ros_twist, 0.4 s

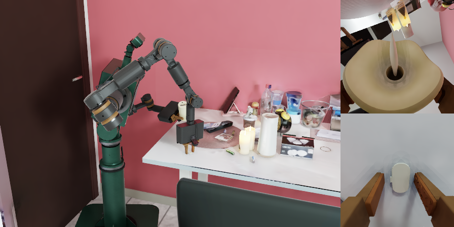R 429 -161 12, 0 0 -100, -82 -58 0, 31. L 403 96 109, 72 -68 9, 59 68 44, 52. Base. Camera 377 -1812 812, -3 94 -34, 100 3 0

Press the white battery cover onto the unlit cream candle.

right_twist: {linear: {x: 0.000, y: 0.000, z: 0.000}, angular: {x: 0.00, y: 0.00, z: 0.00}}
right_gripper: {position: 0.023}
left_twist: {linear: {x: 0.000, y: 0.000, z: 0.000}, angular: {x: 0.00, y: 0.00, z: 0.00}}
left_gripper: {position: 0.011}
cmd_vel: {linear: {x: 0.000, y: 0.000}, angular: {z: 0.000}}
